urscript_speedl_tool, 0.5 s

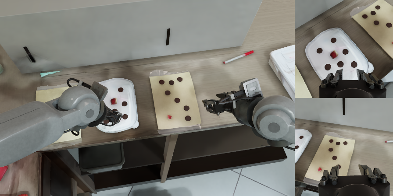R 205 766 421, -25 78 58, 91 0 40, 53. L -110 845 404, 20 90 39, 88 2 -48, 37. Camera 916, 0 88 48, 100 0 0

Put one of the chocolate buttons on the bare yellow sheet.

speedl(in_tool([-0.008, 0.013, -0.008, 0.01, 0.00, -0.01]), a=5) # right
rq_move(103) # right
speedl(in_tool([0.020, 0.012, 0.037, -0.03, -0.11, 0.03]), a=5) # left
rq_move(150) # left
